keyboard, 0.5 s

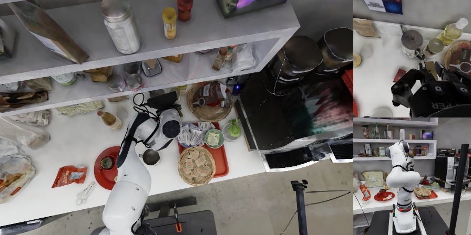R -41 981 320, -7 84 54, 96 -8 26, 30. Camera 1209, 1 97 25, 100 -1 0

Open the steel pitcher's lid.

> a47 f19 w29 e4 j4 x1
